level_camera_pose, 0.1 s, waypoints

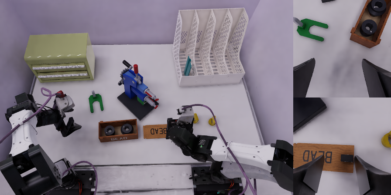R 145 884 374, -15 50 85, 99 8 12, 58. L -278 816 379, 72 53 45, 52 1 -85, 87. Camera 952, 2 86 51, 100 -2 0
R536721343485550585599508512058 L430704345572553545552501415087

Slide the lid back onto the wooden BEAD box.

R537722345490548587599510506060 L430704345573552544552501414086
